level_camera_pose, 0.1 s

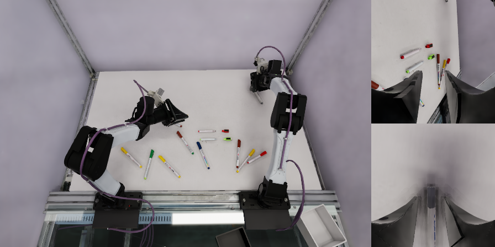R 365 937 769, -20 73 66, 96 2 27, 38. L -26 821 509, 78 36 50, 48 -87 -13, 34. Camera 960, -1 87 50, 100 2 0
R591734442480573566596502527038 L493705377578536550548413487034

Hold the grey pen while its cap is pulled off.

R591737444480573566596502528039 L493705377578536550548413487035
